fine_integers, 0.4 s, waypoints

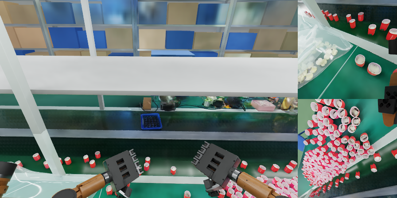R 514 -279 133, 10 -38 -92, -99 -1 -10, 48, tips -95 -75 147, -102 -123 154, -78 -141 150, -37 -90 43, -19 -109 35. L 533 118 72, 19 35 -92, 96 -26 10, 11, tips -101 82 141, -98 116 145, -50 96 129, -37 91 43, -18 109 35. Base. Camera 90 3 751, 89 0 -45, 0 -100 1
51446,-27885,13349,20296,-20604,5150,4756,-9480,-7548,14735,-10158,-12312,15397,-7832,-14136,15049,-3679,-9008,4332,-1870,-10894,3517,53349,11838,7223,-23023,-18085,-5589,1132,-10067,8199,14125,-9815,11646,14524,-4973,9630,12853,-3693,9058,4267,-1835,10907,3460,0,0,0

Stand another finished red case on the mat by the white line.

51439,-27874,13361,20304,-20593,5163,4650,-9432,-7552,14726,-10167,-12324,15400,-7843,-14152,15052,-3692,-9024,4331,-1862,-10899,3552,52247,12132,3847,-22865,-18170,-5511,856,-10094,8196,14130,-9809,11649,14550,-4977,9638,12861,-3699,9072,4282,-1848,10928,3461,0,0,16
